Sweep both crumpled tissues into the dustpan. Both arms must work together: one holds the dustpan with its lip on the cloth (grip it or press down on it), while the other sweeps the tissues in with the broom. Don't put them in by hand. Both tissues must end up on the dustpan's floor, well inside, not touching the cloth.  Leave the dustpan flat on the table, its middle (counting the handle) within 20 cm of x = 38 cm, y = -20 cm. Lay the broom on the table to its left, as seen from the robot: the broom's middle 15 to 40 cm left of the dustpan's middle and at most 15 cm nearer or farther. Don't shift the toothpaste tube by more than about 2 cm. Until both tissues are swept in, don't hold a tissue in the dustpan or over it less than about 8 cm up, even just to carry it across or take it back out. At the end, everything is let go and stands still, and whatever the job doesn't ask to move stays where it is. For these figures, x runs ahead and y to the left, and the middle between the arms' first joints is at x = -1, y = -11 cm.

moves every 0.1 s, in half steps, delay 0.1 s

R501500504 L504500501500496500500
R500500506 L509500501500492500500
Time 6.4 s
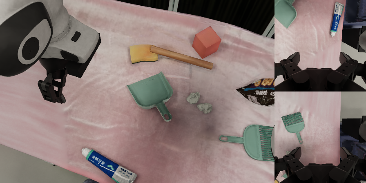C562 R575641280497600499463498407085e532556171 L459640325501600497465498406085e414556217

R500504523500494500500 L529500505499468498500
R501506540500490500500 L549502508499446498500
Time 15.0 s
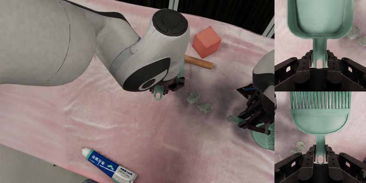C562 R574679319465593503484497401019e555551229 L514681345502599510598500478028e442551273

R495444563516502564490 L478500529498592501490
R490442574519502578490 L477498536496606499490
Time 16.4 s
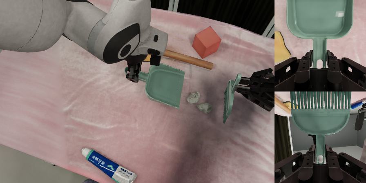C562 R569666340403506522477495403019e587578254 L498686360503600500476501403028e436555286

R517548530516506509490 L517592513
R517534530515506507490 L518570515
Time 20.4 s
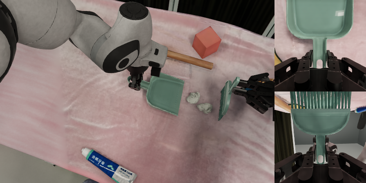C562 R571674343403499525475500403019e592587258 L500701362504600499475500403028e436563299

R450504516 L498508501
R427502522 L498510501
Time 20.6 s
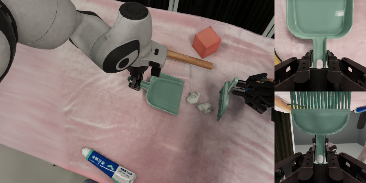C562 R569675343403499525475500403019e592587258 L500701362504600499475500403028e436563299

R410500528 L498510501
R402498528 L499510503
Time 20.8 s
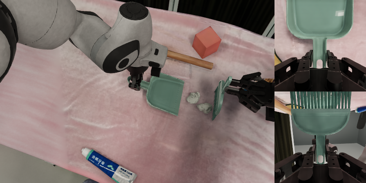C562 R564675345403500524476499403019e590587259 L500701362504600499475500403028e436563299

R401496527 L499512503
R403494526 L499512503
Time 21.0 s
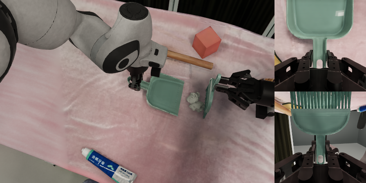C562 R557675347403500524476498403019e587585260 L500702362504600499475500403028e436563299

R407492525 L499512503
R409490526506504498490 L501512504
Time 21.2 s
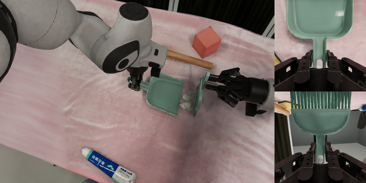C562 R549675349403500524476498403019e584584261 L500702362503600499475500403028e436563299

R409490526506504498490 L501512504
R415492524506504498490 L503512503
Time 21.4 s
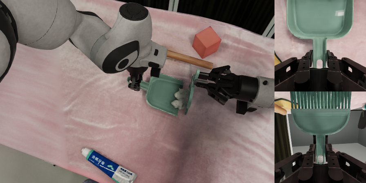C562 R542674351403500524476497403019e582583262 L499702362503600499475500403028e436563299

R419494524506502498490 L503510503
R443496518506502500490 L505508502
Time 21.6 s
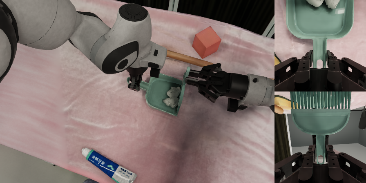C562 R535674352403500524476497403019e579582263 L499703362503600499475500403028e436564299

R463498515506504500490 L505504502
R485498512506504500490 L505500502
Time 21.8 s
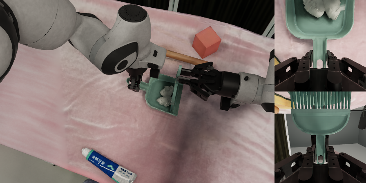C562 R530674353403501523477497403019e577581263 L499703362504600499475500403028e436564300

R496496508506504500490 L505498502
R501476508506504500490 L505496502
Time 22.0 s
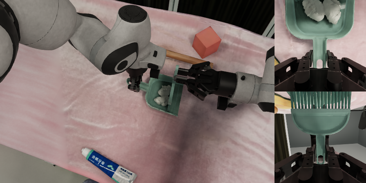C562 R529674353403501523477497403019e577581264 L499704362504600499475499403028e436564300

R501456508506504500490 L503496503
R501434508506504500490 L501494504
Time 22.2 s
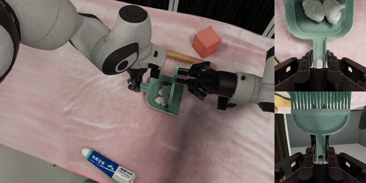C562 R529674354403501524476497403019e577581263 L500704362504600498475499403028e437564300

R499418504506504500490 L499494503
R514416497 L499474503
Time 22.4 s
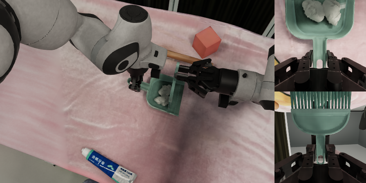C562 R529670354403501524476499403019e576578262 L500704362504600499475500403028e437564300

R528422490 L498456501
R572444475 L513440489498500494490
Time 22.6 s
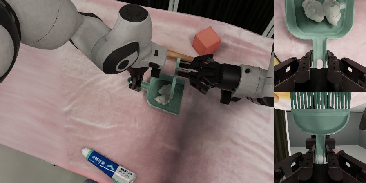C562 R529664354403502524476500403019e574575259 L500703363504600499475500403028e437564300

R607466462 L525426474497500491490
R634488448 L545442454495502487490
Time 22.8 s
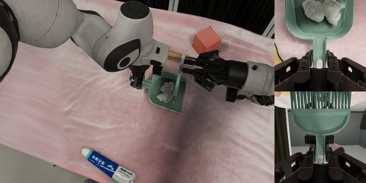C562 R533660353403502526474501403019e575572256 L502700363506600499476501403028e436564299

R645500442 L559466439495504487490
R616508455 L551494435495504493490
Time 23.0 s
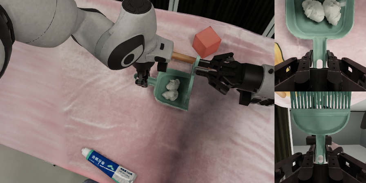C562 R544659349404501527473500404019e577572254 L507696362509600499476501403028e436562298

R582510469501494502490 L541514441
R540514488503492501490 L523532458498500501490
